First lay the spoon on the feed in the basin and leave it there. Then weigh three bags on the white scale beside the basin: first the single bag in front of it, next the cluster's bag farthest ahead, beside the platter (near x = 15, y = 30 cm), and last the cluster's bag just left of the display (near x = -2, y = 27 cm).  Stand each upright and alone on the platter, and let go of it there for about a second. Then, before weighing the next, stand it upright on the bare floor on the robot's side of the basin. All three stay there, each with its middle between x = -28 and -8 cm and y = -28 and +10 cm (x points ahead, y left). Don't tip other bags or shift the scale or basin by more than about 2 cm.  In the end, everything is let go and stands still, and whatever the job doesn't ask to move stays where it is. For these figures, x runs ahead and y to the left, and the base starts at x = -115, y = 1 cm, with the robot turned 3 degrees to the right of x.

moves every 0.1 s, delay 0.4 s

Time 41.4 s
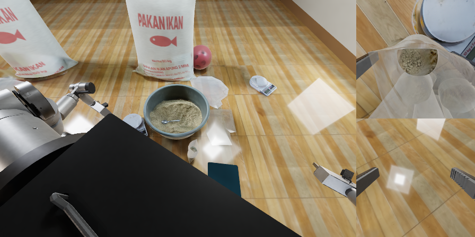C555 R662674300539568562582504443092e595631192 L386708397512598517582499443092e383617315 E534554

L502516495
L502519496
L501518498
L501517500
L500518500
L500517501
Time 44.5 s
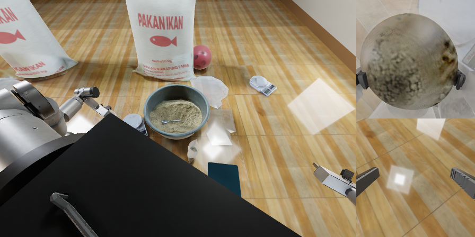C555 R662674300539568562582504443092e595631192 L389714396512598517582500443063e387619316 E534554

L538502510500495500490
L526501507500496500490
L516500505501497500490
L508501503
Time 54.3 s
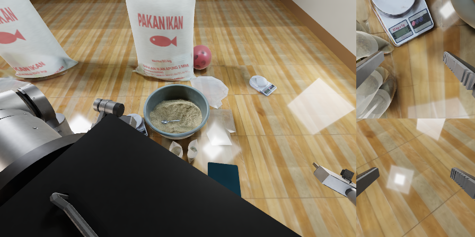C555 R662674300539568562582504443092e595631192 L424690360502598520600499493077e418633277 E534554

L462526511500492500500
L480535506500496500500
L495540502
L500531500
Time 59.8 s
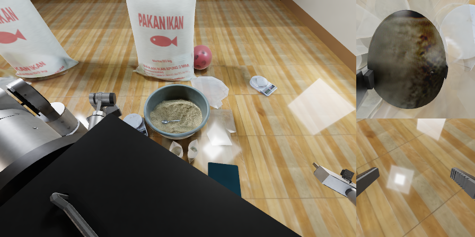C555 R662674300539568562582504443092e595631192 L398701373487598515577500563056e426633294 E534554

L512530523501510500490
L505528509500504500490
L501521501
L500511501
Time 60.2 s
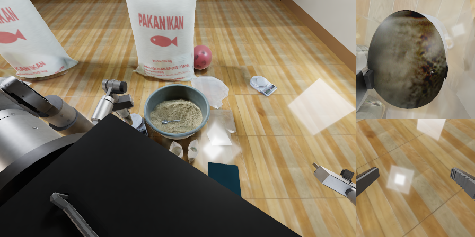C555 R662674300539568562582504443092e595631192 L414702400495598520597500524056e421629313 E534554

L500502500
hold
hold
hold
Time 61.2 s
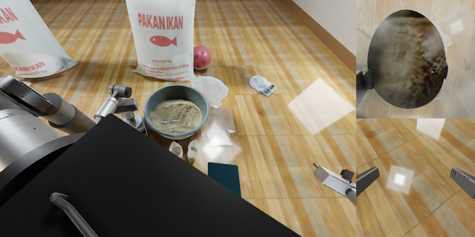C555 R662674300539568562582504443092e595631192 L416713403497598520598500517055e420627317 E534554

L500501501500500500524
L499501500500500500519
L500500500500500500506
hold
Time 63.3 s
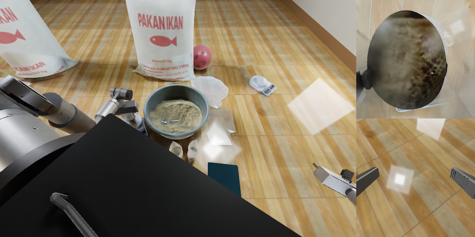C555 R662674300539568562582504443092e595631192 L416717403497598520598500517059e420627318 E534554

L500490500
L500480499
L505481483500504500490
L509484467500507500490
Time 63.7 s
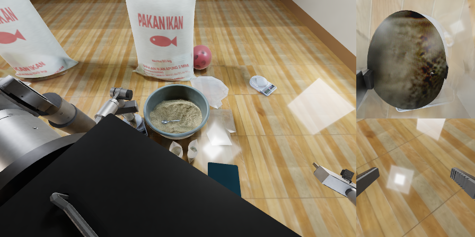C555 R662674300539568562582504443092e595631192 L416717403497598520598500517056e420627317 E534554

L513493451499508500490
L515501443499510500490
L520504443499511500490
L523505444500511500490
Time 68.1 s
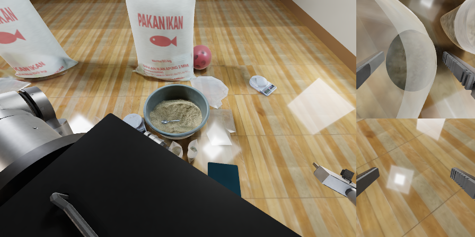C555 R662674300539568562582504443092e595631192 L474719339509598519591500458076e436629262 E534554

L500458500e504503508
L500463500e501504511
L500476500
L501486501
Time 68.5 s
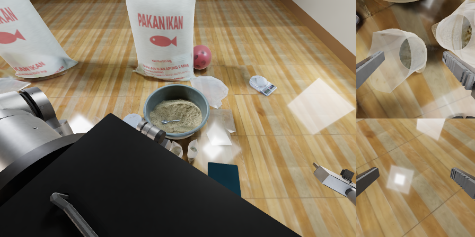C555 R662674300539568562582504443092e595631192 L474699339509598519591500458076e441627259 E534554

L500493500
hold
hold
hold
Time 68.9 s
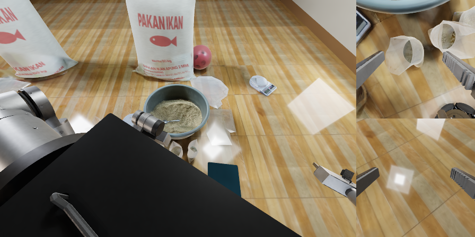C555 R662674300539568562582504443092e595631192 L474683339509598519591500458076e443628262 E534554

hold
hold
hold
hold
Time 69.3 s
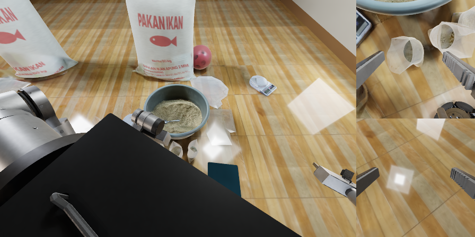C555 R662674300539568562582504443092e595631192 L474682339509598519591500458076e444628262 E534554

hold
hold
hold
hold
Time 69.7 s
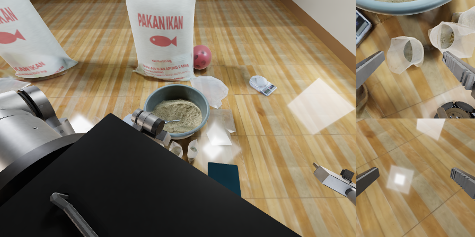C555 R662674300539568562582504443092e595631192 L474682339509598519591500458076e444628262 E534554

hold
hold
hold
hold
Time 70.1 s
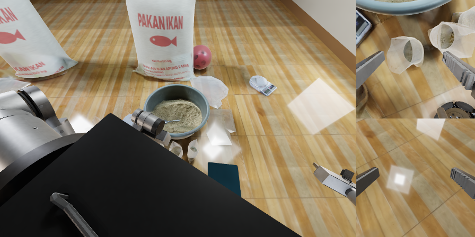C555 R662674300539568562582504443092e595631192 L474682339509598519591500458076e444628262 E534554

done
